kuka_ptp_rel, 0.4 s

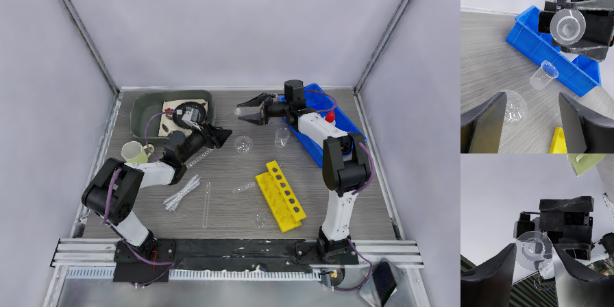R joints 14 114 83 5 -61 99, 426 -24 235, 20 96 -21, -55 -6 -83, 38. L joints -27 95 38 59 17 -33, 382 42 187, 73 -68 3, -58 -61 54, 54. Camera -171 -10 951, 51 3 -86, 1 -100 -2

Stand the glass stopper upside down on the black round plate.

R: PTP_REL {A1 -0.03, A2 -0.06, A3 0.12, A4 -0.33, A5 -0.03, A6 -0.20}
R: GRIP(0.0)
L: PTP_REL {A1 -0.11, A2 -0.48, A3 0.70, A4 1.99, A5 0.25, A6 -0.15}
L: GRIP(54.2)
